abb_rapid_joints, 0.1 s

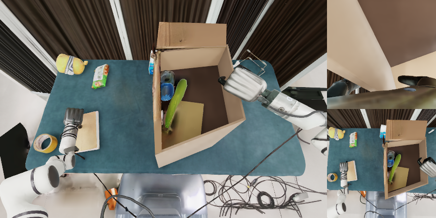R joints 54 -44 6 -74 -113 58 -14, 544 -253 368, 60 -3 -80, 28 95 17, 48, tips -18 87 132, -30 127 147, -30 75 86, -44 80 72, -61 76 63. L joints -57 -100 35 -40 14 47 19, 521 453 24, 18 3 -98, 98 11 18, 55, tips 9 84 136, 24 129 153, 27 75 91, 37 80 75, 56 79 69. Camera 201 -3 854, 42 0 -91, 0 -100 0
T_ROB_R: MoveAbsJ [54.3,-43.9,5.8,-74.2,-112.7,57.6,-14.2], vmax, fine, tool0;
T_ROB_R: g_MoveTo 48.2;
T_ROB_R: Set_thumb [-18.5,86.5,132.0];
T_ROB_R: Set_index [-29.6,126.7,147.0];
T_ROB_R: Set_middle [-29.7,75.1,86.4];
T_ROB_R: Set_ring [-43.9,80.5,71.8];
T_ROB_R: Set_little [-60.7,76.3,62.9];
T_ROB_L: MoveAbsJ [-56.8,-99.9,35.2,-39.7,13.7,46.5,18.7], vmax, fine, tool0;
T_ROB_L: g_MoveTo 55.3;
T_ROB_L: Set_thumb [8.8,83.7,135.8];
T_ROB_L: Set_index [23.9,129.2,153.5];
T_ROB_L: Set_middle [26.8,74.7,91.1];
T_ROB_L: Set_ring [36.9,79.7,75.4];
T_ROB_L: Set_little [56.4,79.2,68.7];

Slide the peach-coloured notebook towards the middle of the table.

T_ROB_R: g_MoveTo 55.8;
T_ROB_R: Set_thumb [-18.4,87.0,131.5];
T_ROB_R: Set_index [-29.6,126.1,146.9];
T_ROB_L: MoveAbsJ [-56.8,-99.9,35.1,-39.5,13.9,45.9,18.6], vmax, fine, tool0;
T_ROB_L: g_MoveTo 55.0;
T_ROB_L: Set_index [24.1,128.5,153.4];
